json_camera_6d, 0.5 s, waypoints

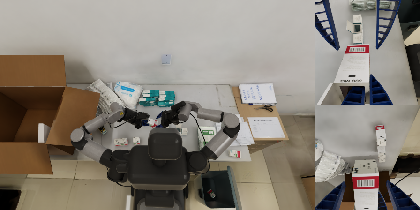R -6 129 1185, -60 34 72, -7 88 -48, 63. L -72 143 1185, 68 40 62, -7 88 -48, 6. Camera 1429, -1 -48 -88
{"right": {"position": [-0.006, 0.129, 1.185], "rotation": [0.795, 0.339, 0.504, -0.071, 0.876, -0.478], "gripper": 0.063}, "left": {"position": [-0.072, 0.143, 1.185], "rotation": [0.732, -0.276, -0.623, -0.075, 0.876, -0.476], "gripper": 0.006}}

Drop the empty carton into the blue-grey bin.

{"right": {"position": [-0.028, 0.143, 1.214], "rotation": [0.794, 0.342, 0.503, -0.070, 0.873, -0.483], "gripper": 0.055}, "left": {"position": [-0.072, 0.143, 1.185], "rotation": [0.731, -0.276, -0.624, -0.075, 0.876, -0.476], "gripper": 0.001}}
